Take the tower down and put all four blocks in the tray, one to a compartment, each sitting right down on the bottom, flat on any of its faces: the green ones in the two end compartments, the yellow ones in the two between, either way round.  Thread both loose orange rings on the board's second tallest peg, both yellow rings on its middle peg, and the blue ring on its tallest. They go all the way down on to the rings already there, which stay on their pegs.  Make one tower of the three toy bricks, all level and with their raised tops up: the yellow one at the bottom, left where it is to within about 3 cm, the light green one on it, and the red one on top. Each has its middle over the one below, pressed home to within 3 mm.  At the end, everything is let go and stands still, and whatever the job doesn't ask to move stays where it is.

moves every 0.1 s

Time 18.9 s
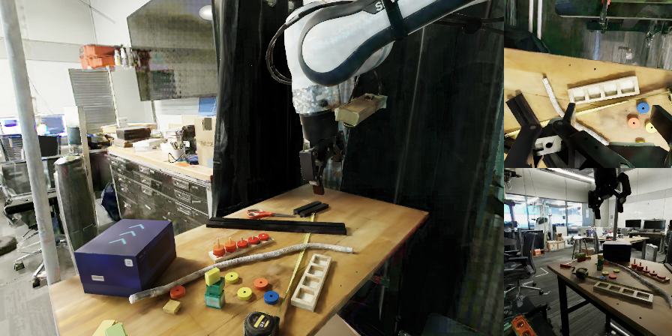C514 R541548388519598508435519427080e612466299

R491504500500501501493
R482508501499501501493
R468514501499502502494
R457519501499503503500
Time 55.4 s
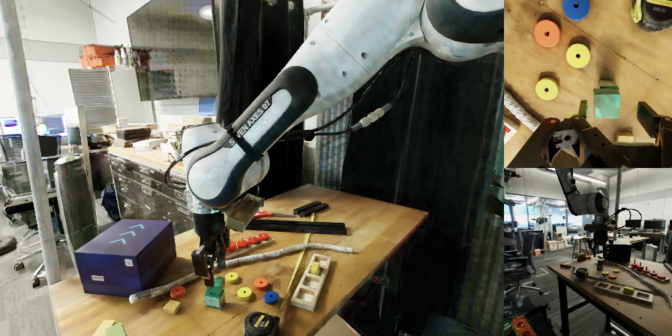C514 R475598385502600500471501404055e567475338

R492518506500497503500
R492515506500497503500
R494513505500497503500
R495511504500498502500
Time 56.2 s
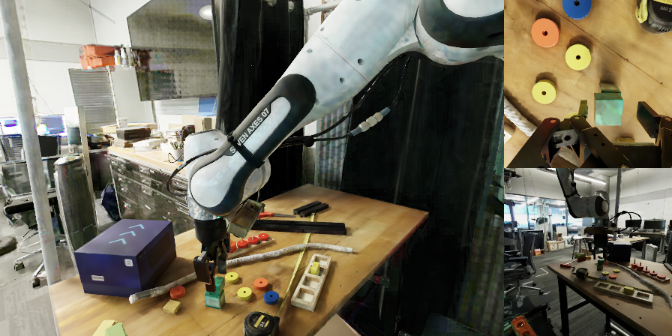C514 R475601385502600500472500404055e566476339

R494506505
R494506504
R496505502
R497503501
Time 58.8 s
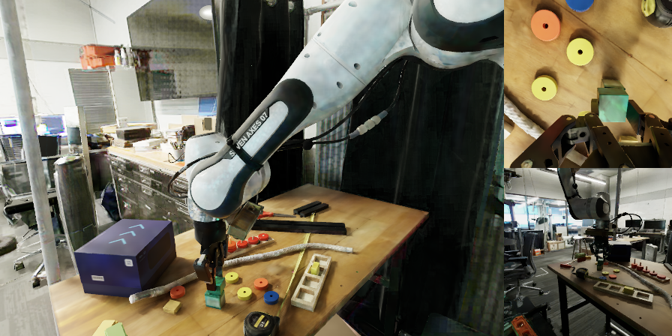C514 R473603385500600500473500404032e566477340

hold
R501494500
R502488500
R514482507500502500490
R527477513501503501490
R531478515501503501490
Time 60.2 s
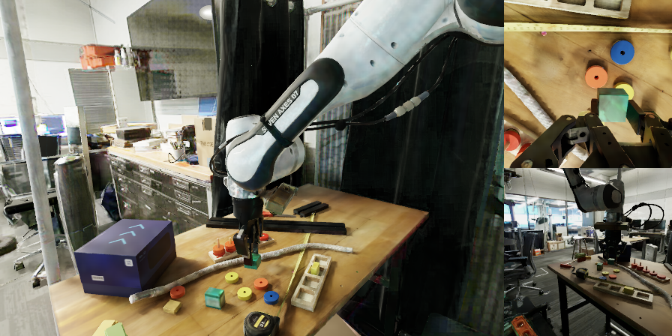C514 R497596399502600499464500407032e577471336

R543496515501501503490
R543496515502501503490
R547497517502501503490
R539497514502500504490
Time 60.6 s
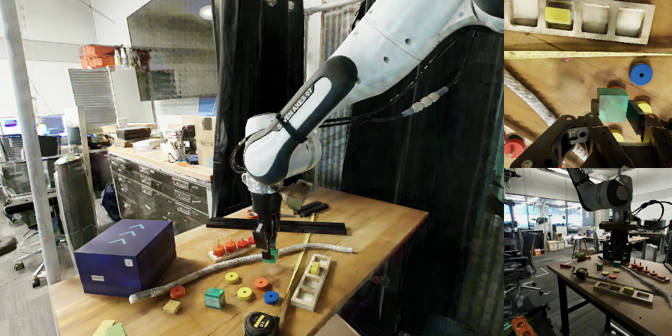C514 R507596403503600498462500408032e581469334

R540497516502500504490
R541498517503501504490
R545499519503501504490
R538499515503501504490
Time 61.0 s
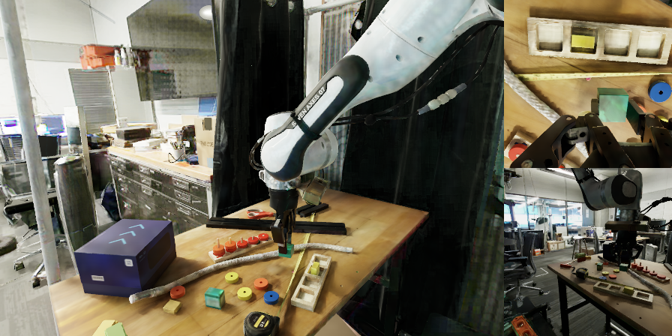C514 R519596409502600498459499409032e584468333

R539502515502501504490
R539505516503501503490
R541508517503501503490
R536508515503500503490
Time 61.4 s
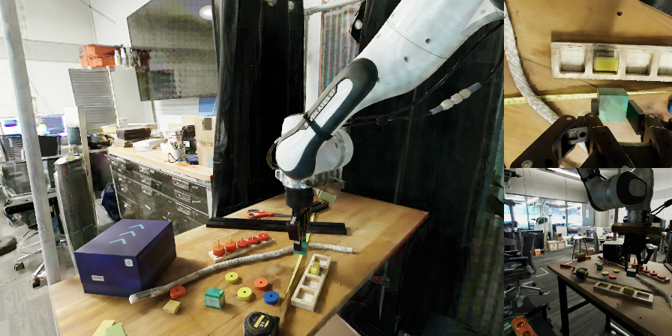C514 R530598414502600498456499410032e587468334

R532510513503500503490
R526511511503499503490
R522512509503499503490
R519513508503499503490
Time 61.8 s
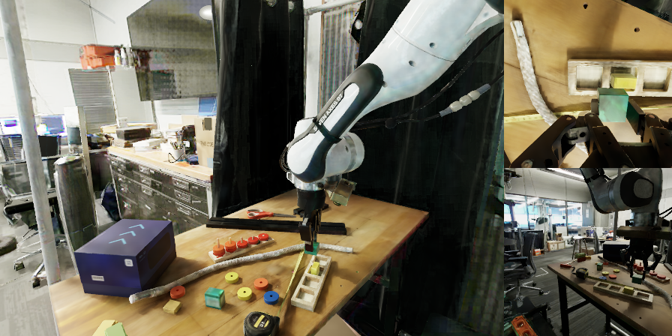C514 R537600416502600498455499411032e588468334

R516512508502498503490
R513511508502498503490
R511510508502498503490
R510509508503499503490
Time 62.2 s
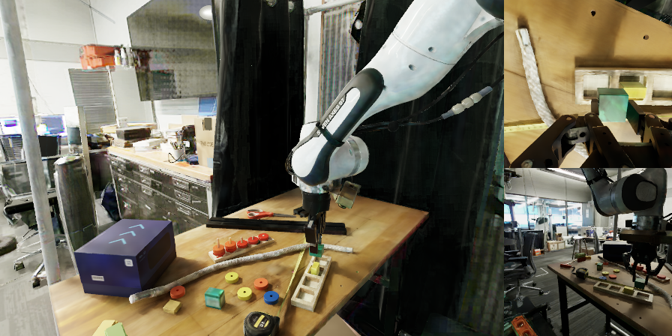C514 R540603418502600498455499411032e588468336

R510509507503499503490
R511509507503499503490
R510508506502498503490
R508506505502498503490
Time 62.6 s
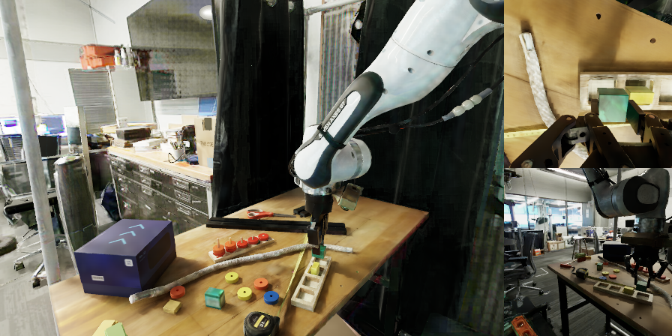C514 R542604419502600498454499411032e588469337

R505504504503498503490
R504503504503498503490
R503503503503498503490
R503503503503498502490
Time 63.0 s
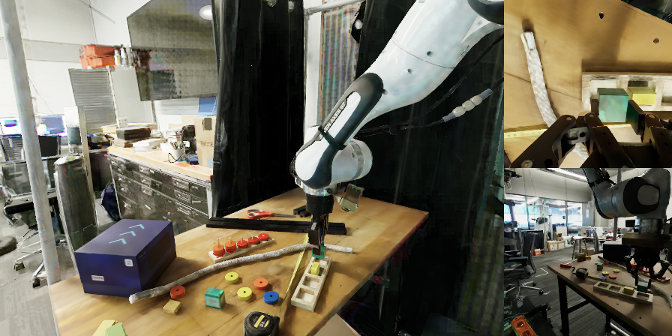C514 R542605419501600499455500411032e588469337

R504502502
R503501501
R502499500
hold
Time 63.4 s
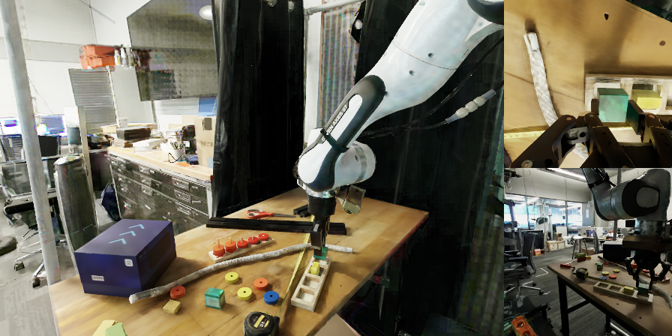C514 R543606420500600501456501410032e588469337

R500498499
R499498499
R500498499
R500498499
R500498499
R500498499
hold
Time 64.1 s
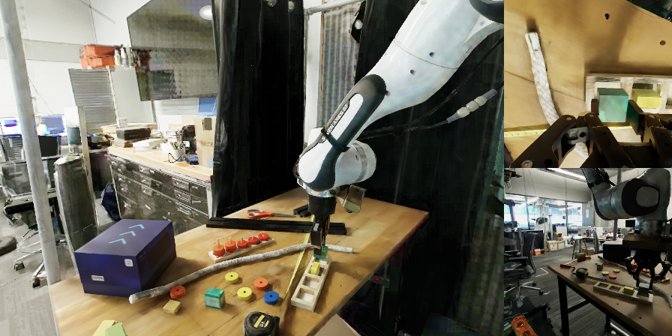C514 R543605420499600501456501410032e588468337

hold
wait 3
R499503499
R500506500
R500507500
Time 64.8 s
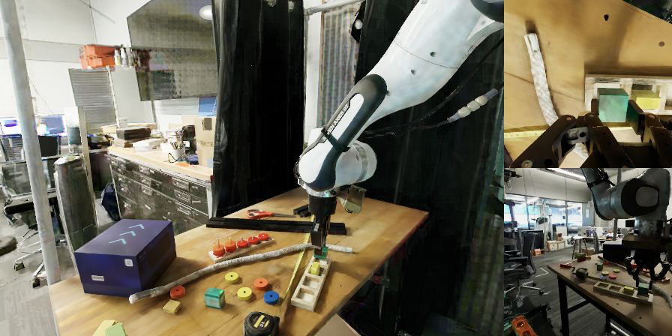C514 R544605420500600501456501410032e588468337

R499509501
R499511502
R498511503
R498510504
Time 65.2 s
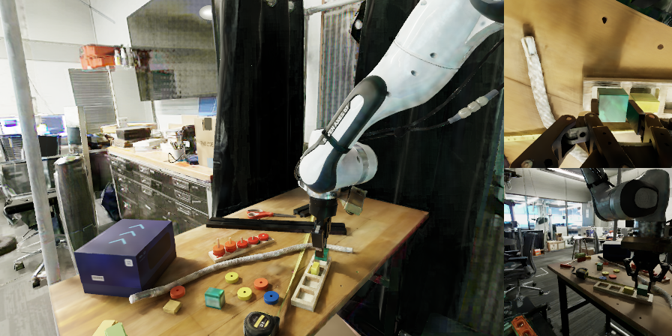C514 R544606419500600500456500410032e588468337

R497509504
R497508505
R497508505
R497507504
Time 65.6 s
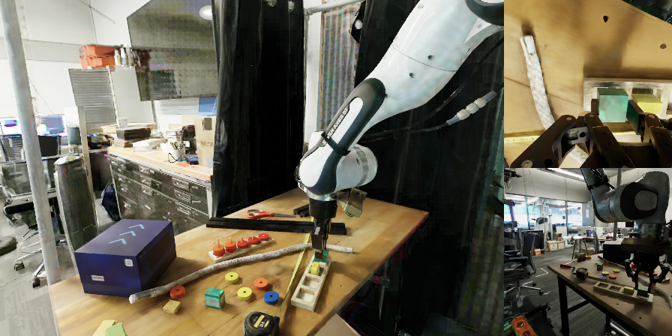C514 R544608419500600501456501410032e588469338

R498506503
R498503503
R498501503
R498499503
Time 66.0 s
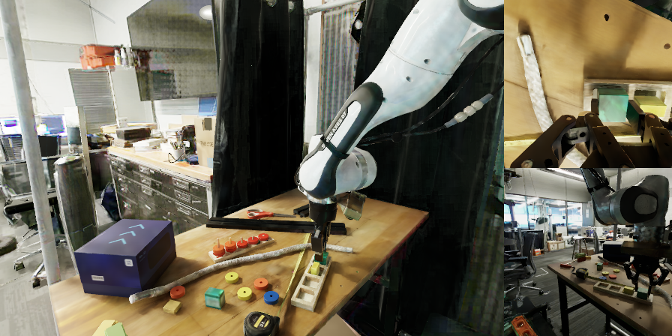C514 R544609419500600501456501410032e587469339

R498498503
R498499503
hold
hold
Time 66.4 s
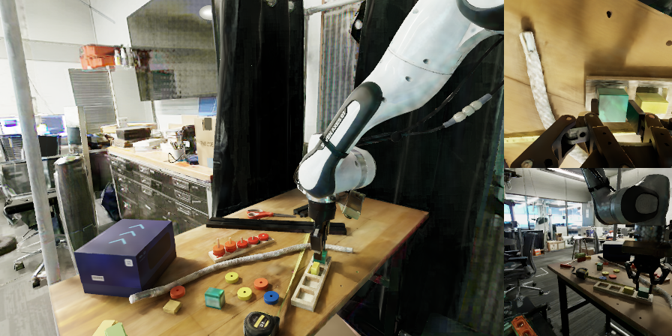C514 R543609420499600501456501410032e587469339

hold
R501501499
hold
R501501499
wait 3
R500503499
R500505500
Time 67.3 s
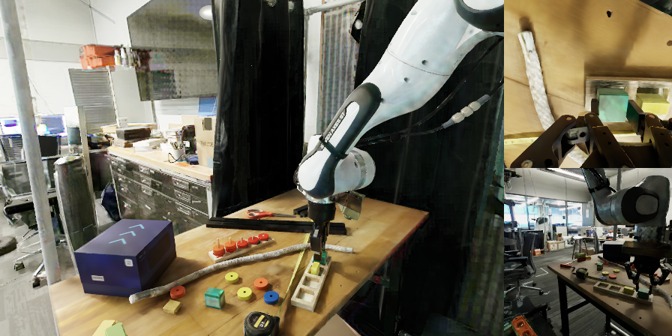C514 R543610420500600501456501410032e587470340

R500507500
R500508501
R500507501
R499506502
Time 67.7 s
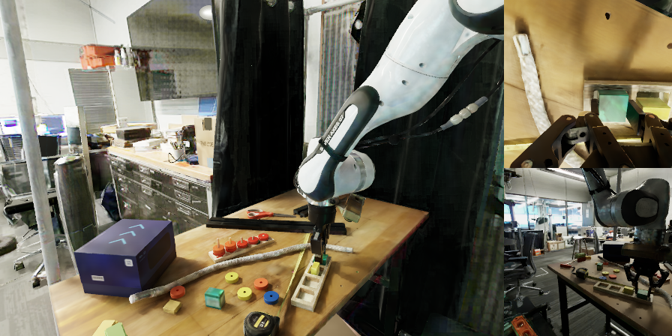C514 R544612419500600500456500410032e586470341

R499503502
R499502502
R499501503
R499500503
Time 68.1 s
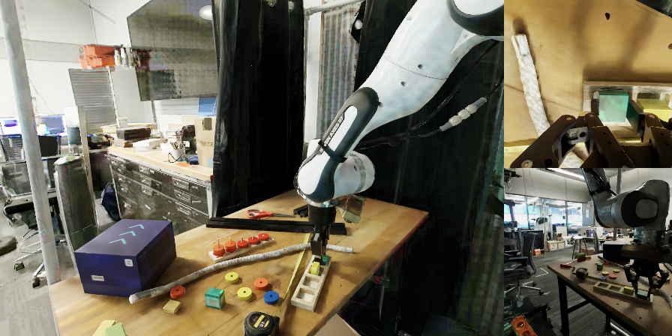C514 R544612419500600500456500410032e586470341

R499500503
R499501502
hold
hold
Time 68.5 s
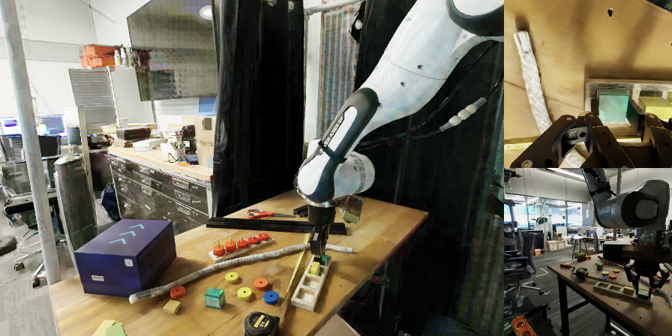C514 R543612420500600501456501410032e586470342

hold
hold
R501500499499501500514
R501500499499501500514
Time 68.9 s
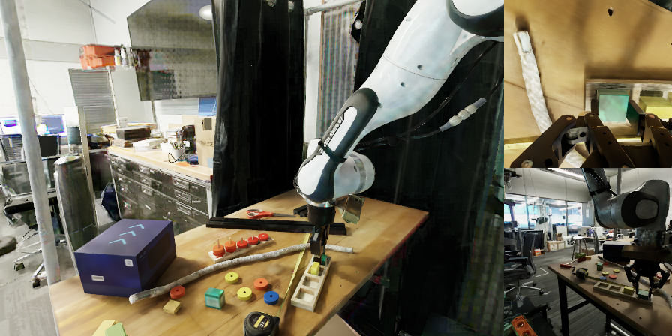C514 R543612420499600501456501410034e586470342

R501500499499501500514
R501500499500500500509
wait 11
R501495498
R501491498
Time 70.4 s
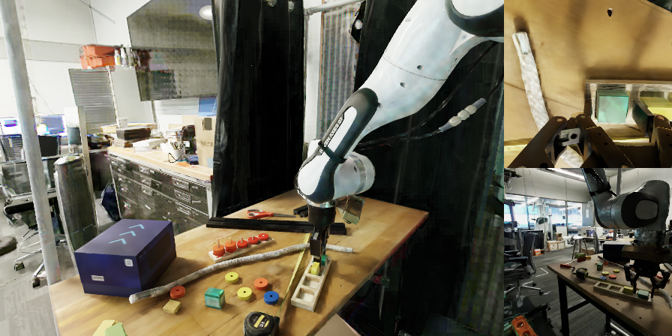C514 R543612420499600501455500411046e586470341

R501483497
R502477496
R493469492499508499508
R484463487498517499508
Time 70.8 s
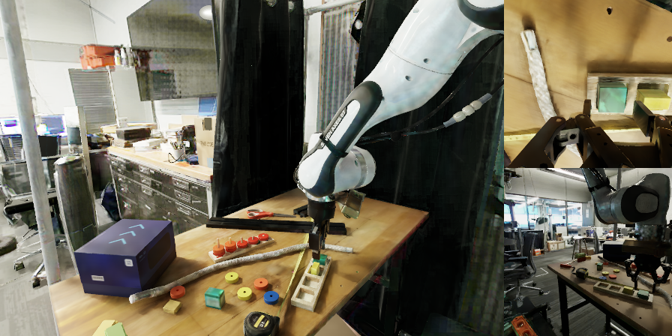C514 R542607421499600502452501412051e587469338

R472463483498522499507
R462465481498524499500
R464473482498520499500
R462481482497520498500
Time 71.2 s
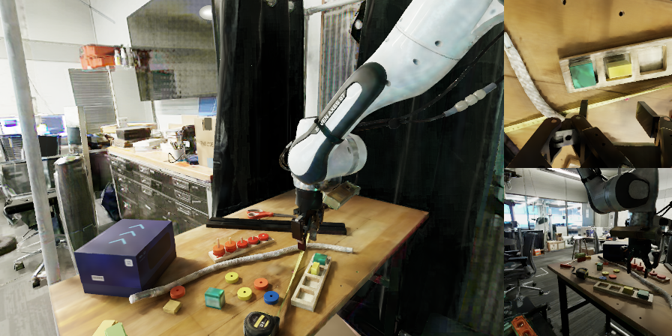C514 R532598416498600503435501424054e588467332

R461487482497521498500
R465492485497519498500
R462495484498519498500
R460497484498518497500
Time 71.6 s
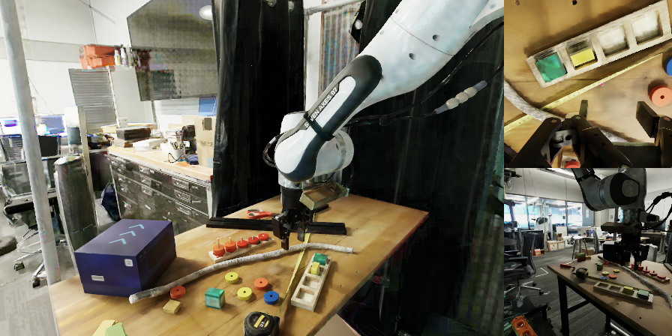C514 R522595411497600503422499437054e587467331

R456499483497519497500
R465501488497514497500
R464503489498514497500
R463504489498515496500
